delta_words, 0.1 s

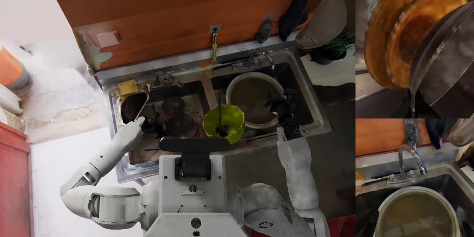R 479 1093 508, 7 37 93, 100 1 -8, 89. L -30 1427 413, 62 78 -1, 73 -58 35, 4. Camera 1558, 1 94 33, 100 -1 0

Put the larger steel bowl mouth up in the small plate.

R right 0 L right 1 down 6 away 3 tipnear 1 ccw 1 close 4
